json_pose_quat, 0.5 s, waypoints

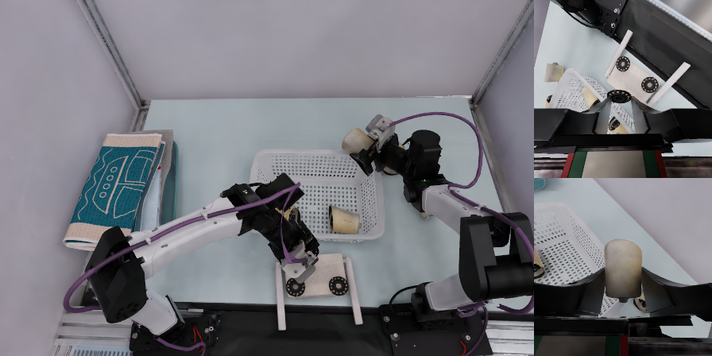R 407 -207 169, 77 61 -21, 64 -72 26, 64. L 127 -33 153, -37 -59 -72, -53 77 -36, 40. Camera -171 24 959, 54 3 -84, -5 -100 -6
{"right": {"position": [0.407, -0.207, 0.169], "rotation": [0.124, -0.693, -0.354, -0.616], "gripper": 0.064}, "left": {"position": [0.127, -0.033, 0.153], "rotation": [0.268, 0.217, -0.902, 0.262], "gripper": 0.040}}

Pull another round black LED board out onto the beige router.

{"right": {"position": [0.596, -0.289, 0.137], "rotation": [0.117, -0.773, -0.211, -0.587], "gripper": 0.022}, "left": {"position": [0.123, -0.095, 0.120], "rotation": [0.078, 0.039, -0.993, 0.078], "gripper": 0.000}}
